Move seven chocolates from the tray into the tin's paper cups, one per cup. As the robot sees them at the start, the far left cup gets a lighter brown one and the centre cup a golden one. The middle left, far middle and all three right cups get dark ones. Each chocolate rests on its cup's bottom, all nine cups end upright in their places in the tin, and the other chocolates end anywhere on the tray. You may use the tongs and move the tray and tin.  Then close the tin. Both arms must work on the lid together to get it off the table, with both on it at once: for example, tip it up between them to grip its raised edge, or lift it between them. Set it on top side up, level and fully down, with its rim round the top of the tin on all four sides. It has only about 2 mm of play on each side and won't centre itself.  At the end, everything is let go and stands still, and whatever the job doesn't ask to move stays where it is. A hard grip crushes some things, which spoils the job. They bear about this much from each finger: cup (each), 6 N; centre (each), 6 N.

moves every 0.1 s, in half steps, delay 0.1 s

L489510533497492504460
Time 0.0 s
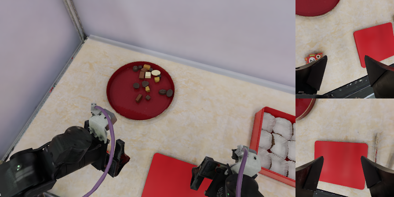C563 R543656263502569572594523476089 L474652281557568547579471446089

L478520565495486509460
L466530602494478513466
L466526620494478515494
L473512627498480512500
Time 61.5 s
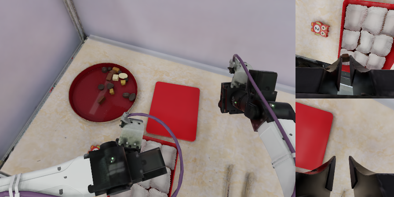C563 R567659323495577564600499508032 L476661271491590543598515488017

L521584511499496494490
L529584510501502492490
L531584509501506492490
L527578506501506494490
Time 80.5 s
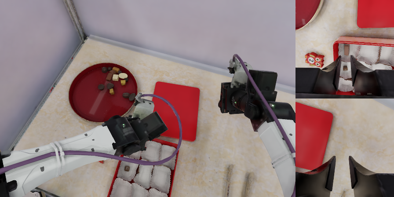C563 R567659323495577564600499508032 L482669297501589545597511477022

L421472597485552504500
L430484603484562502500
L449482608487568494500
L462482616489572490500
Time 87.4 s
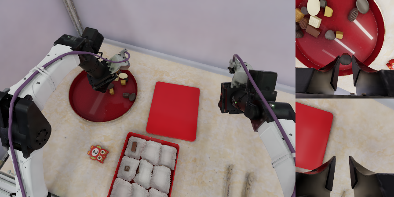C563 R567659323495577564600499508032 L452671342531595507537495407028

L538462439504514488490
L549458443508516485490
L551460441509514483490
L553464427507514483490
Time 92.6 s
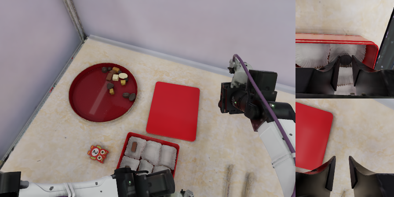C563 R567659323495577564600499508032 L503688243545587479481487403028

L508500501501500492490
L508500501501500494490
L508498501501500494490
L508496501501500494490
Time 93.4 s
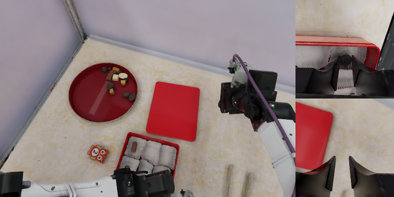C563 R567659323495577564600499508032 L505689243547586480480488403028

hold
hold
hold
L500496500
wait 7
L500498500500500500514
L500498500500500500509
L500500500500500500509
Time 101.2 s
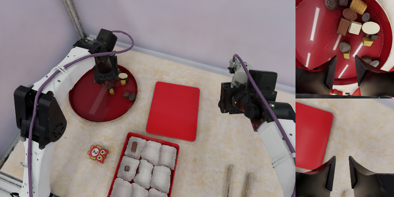C563 R567659323495577564600499508032 L454681358496595531599500514044

L494540513502488500500
L494540515504490501500
L496534516504492501500
L495526517506492501500
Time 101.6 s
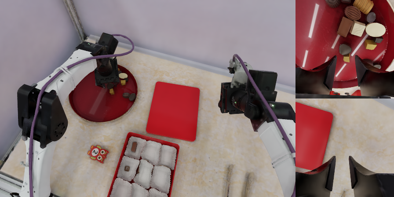C563 R567659323495577564600499508032 L453686357495596529599501517044

L497524520506494501500
L495526517506494501500
L496528516504496501500
L496524514
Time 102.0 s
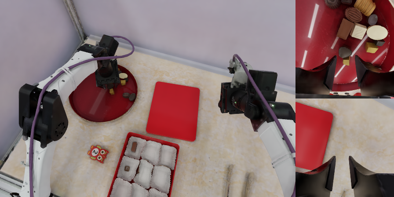C563 R567659323495577564600499508032 L453688358494595530598500518044

L496518514
L496514514
L496512514
L496512512
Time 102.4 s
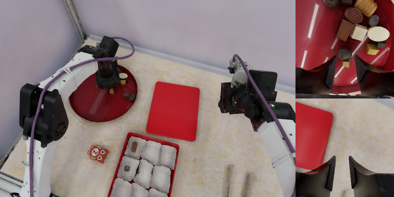C563 R567659323495577564600499508032 L453689358494595530598500518044

L496512512
L494512511
L495508507
L497502506
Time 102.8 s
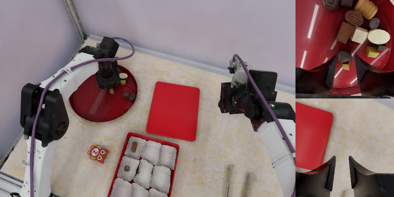C563 R567659323495577564600499508032 L453691359494595530598500519044

hold
hold
hold
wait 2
L502498500500500500460
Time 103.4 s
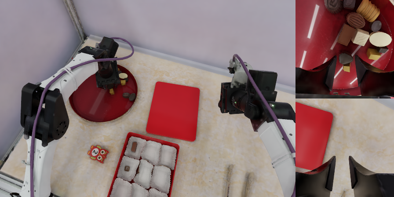C563 R567659323495577564600499508032 L453691360493595531598500520044

L502498500500500500460
L502498500500500500468
L502498500500500500470
L502498500500500500470
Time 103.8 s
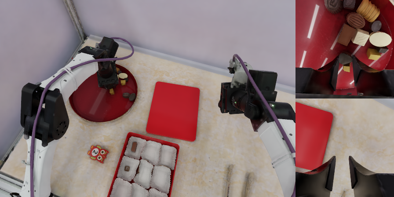C563 R567659323495577564600499508032 L453691360493595531598500520031

L500498500500500500470
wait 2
L500468500
L500440500502502500490
L508410485502506500490
L515396466500508500490
L531392428500514502490
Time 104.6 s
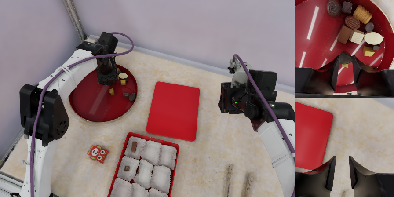C563 R567659323495577564600499508032 L453685360493595531598500520031

L553376403504520501490
L548386420508518499490
L546406422510516498490
L535440428509510497490
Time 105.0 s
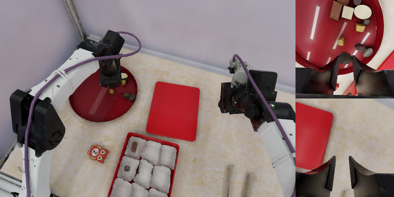C563 R567659323495577564600499508032 L462670349497594534600500509031

L529466417502508500490
L525468441504506499490
L541462443511508496490
L544464438513508494490
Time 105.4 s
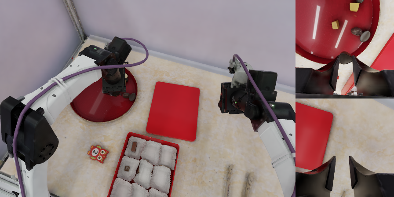C563 R567659323495577564600499508032 L466670338496595531600502506031

L546468426513510496490
L541466443513508494490
L543468446513508494490
L541472443513506494490
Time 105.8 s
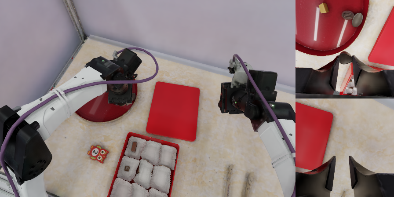C563 R567659323495577564600499508032 L472669328498595532600502500031

L543478430511508496490
L537474443509506493490
L539472441511506492490
L537474441511504494490
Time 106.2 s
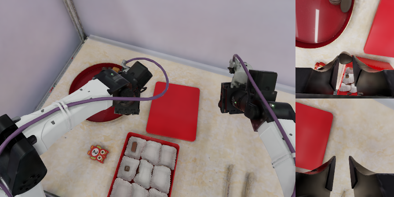C563 R567659323495577564600499508032 L479669318499594534600503495031

L539478427511506496490
L535476441509506493490
L536478439509506493490
L533478440509506493490
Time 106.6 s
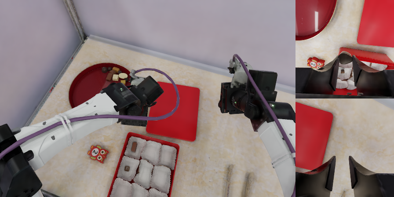C563 R567659323495577564600499508032 L485669308501594535599502490031

L537480431511506496490
L531480440509506495490
L534482436509506493490
L530484438507504495490
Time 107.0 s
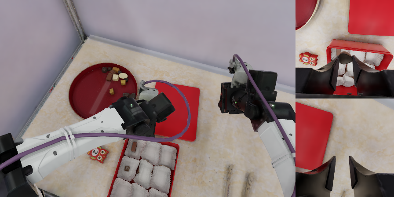C563 R567659323495577564600499508032 L493668297504593537599502484031

L533486428509506495490
L527484441507506495490
L514514458507504495490
L499544480507502497490
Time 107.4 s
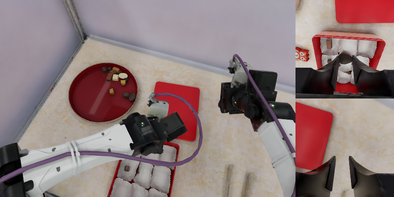C563 R567659323495577564600499508032 L499669287507592538598501479031

L493546493507500497490
L500542502507500495490
L509536507507500491490
L507530507507500493490
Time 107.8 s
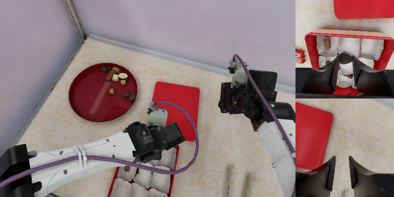C563 R567659323495577564600499508032 L498677287506592539598502480031

L501536504505500495490
L501536506
L497542504
L495534503
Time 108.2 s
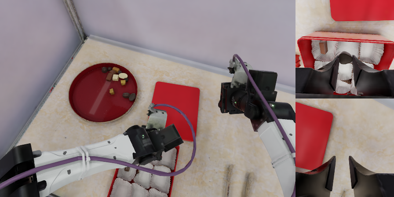C563 R567659323495577564600499508032 L498681287508591540598500480031

L495532503
L495528503
L493530503
L492532501
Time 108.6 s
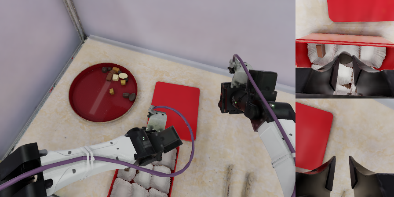C563 R567659323495577564600499508032 L499685287509591541598499480031

L492530501
L492530501
L492524501
L490518500
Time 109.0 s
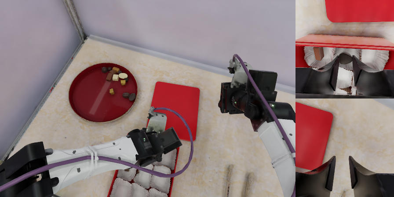C563 R567659323495577564600499508032 L499688287509591541598499480031

L490514500
L490512499
L488512498
L488512498
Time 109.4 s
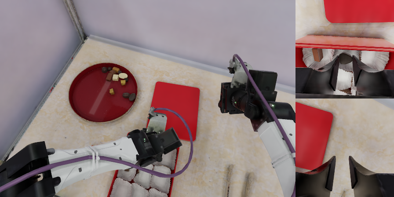C563 R567659323495577564600499508032 L499688287509591541598499480031

L488510498
L494502501
hold
hold
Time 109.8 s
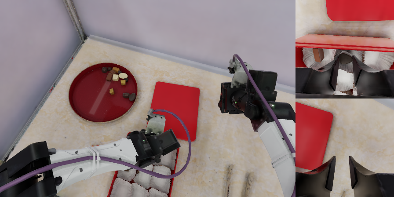C563 R567659323495577564600499508032 L498690287508591541598500480031

hold
hold
hold
L500498502500502500514
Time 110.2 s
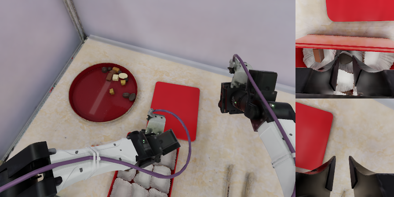C563 R567659323495577564600499508032 L498690287508591541598500480031

L500498500500502500509
L500498500500500500509
hold
hold
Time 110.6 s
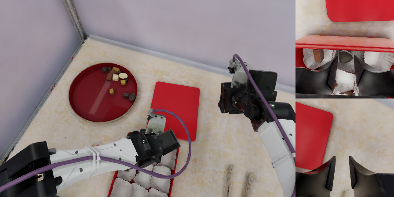C563 R567659323495577564600499508032 L498690287508591541598501479038

hold
L500472500
L500446500
L500416500
L502390500
L494370515500498498500
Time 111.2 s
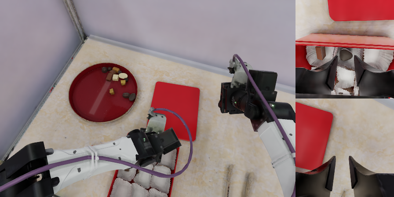C563 R567659323495577564600499508032 L498684287507591541598501479039

L478366527498496498500
L446400561496490501500
L421436583491486505500
L408468597489484504500
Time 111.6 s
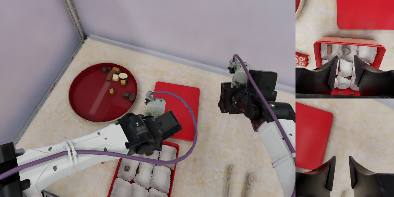C563 R567659323495577564600499508032 L493668298506590543599500486039

L414482598488486502500
L426486598488488498500
L437488598488490496500
L440496600486492496500
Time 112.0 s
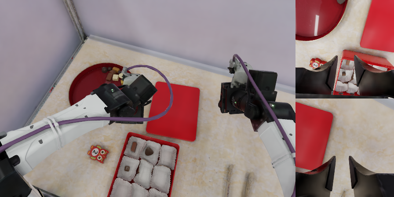C563 R567659323495577564600499508032 L478665317499591542600501500039

L440506600484492498500
L438512600482492497500
L440516600484492498500
L442536592484492496500
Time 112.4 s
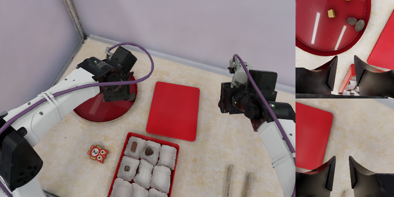C563 R567659323495577564600499508032 L465665336495592539599501510039

L446556587484492496500
L457578570484494496500
L468590562487496494500
L491564535491500495500
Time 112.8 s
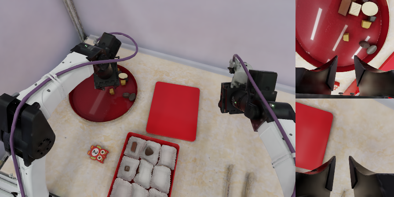C563 R567659323495577564600499508032 L455674348491594533598503518039

L513532522497504491500
L526500516503506490500
L530488517506506489500
L528490512504506488500
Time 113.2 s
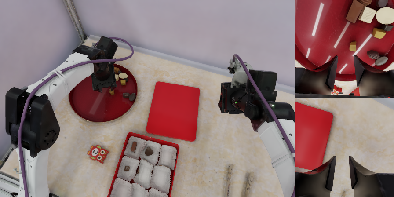C563 R567659323495577564600499508032 L451681350489595529598505519039

L527490510504506488500
L523492508503504490500
L518498503501504494500
L512500500
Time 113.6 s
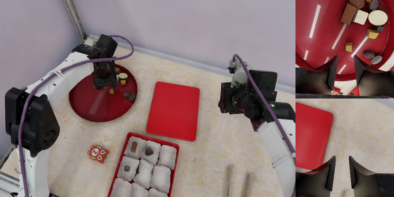C563 R567659323495577564600499508032 L453680352494595531598501518039

L508500499
hold
L498504500
L496504499
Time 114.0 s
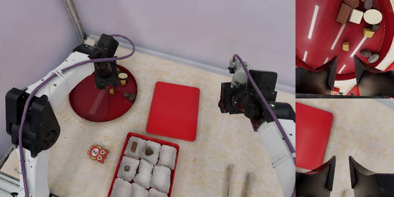C563 R567659323495577564600499508032 L455680352495595532599500517039

L496504499
L496504499
L496504499
L496504499
L496504499
L496502499
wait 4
L497516504500498502492
L499528508500498502492
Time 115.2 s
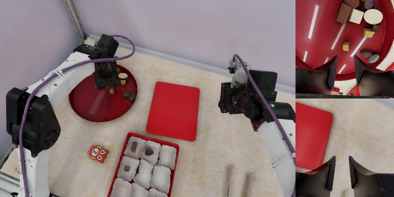C563 R567659323495577564600499508032 L455680352495595531599500516038

L499530510500498502494
L499534510
L499528508
L499524508
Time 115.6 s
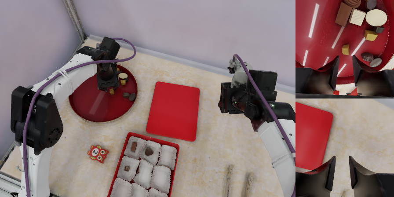C563 R567659323495577564600499508032 L455684353495595530599500516032

L497524504
L496530497
L495534495
L495534495
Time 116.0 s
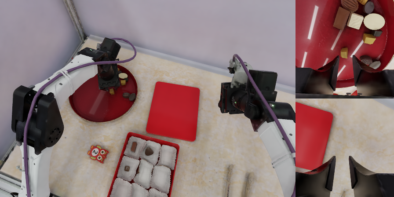C563 R567659323495577564600499508032 L456686354495595532599500516032

L495534495
L497526495
L495520495
L495514495
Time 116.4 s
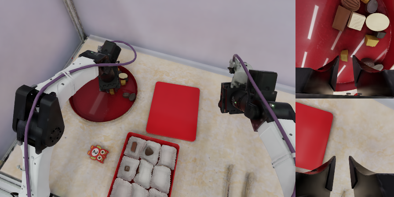C563 R567659323495577564600499508032 L456689354495595532599500516032

L495514495
L495514493
L493514493
L493512495
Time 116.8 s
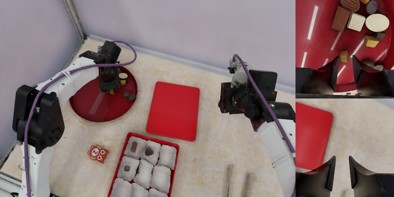C563 R567659323495577564600499508032 L455689354495595532599500516032

L496506497
L498500502
hold
hold
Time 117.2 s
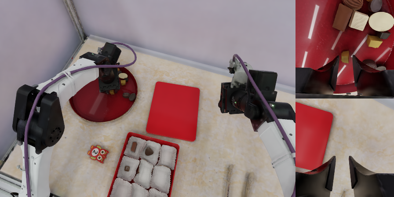C563 R567659323495577564600499508032 L455690353494595531599501517032

L500500500500500500468
L500500500500500500468
L500500500500500500479
L500500500500500500483
